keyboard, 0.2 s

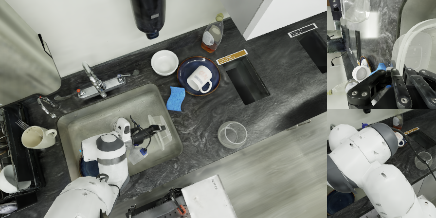R -8 840 155, 82 47 33, -43 88 -18, 10. Camera 884, 0 96 28, 100 0 0

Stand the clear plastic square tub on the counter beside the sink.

> d7 r8 s1 i1 j5 x9
